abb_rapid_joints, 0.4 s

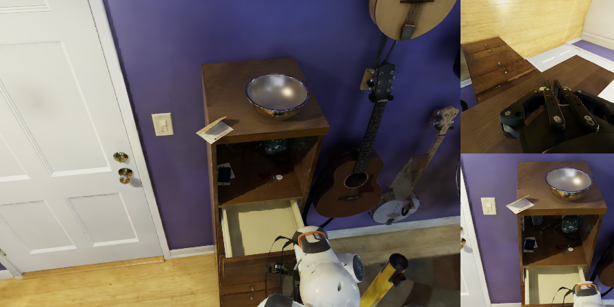R joints -11 -18 -24 -164 53 134 -71, 349 -74 151, 38 56 -74, -4 81 59, 12. Camera -172 119 1278, 70 -5 -71, -7 -100 0
MoveAbsJ [-10.5,-18.0,-23.9,-164.0,53.0,134.2,-70.5], vmax, fine, tool0;
g_MoveTo 12.4;

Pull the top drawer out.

MoveAbsJ [-13.1,-21.2,-24.0,-166.6,48.8,133.5,-69.2], vmax, fine, tool0;
g_MoveTo 0.0;
